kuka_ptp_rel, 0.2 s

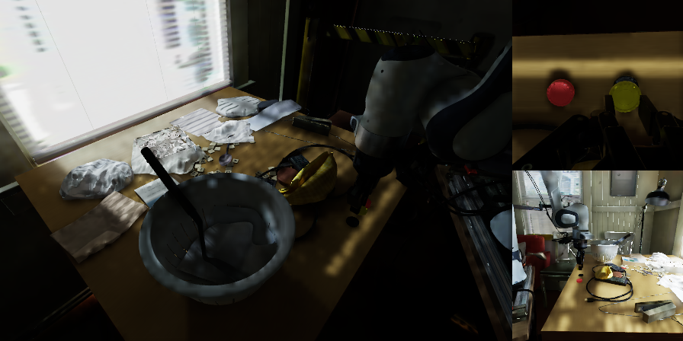R joints 14 5 -13 -163 0 166 29, 349 5 59, -3 -1 -100, 46 89 -2, 29. Camera 474 476 520, 20 -74 -65, -96 -26 0

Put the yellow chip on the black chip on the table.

PTP_REL {A1 -1.17, A2 2.28, A3 1.78, A4 0.05, A5 2.11, A6 2.32, A7 -1.55}
GRIP(0.0)
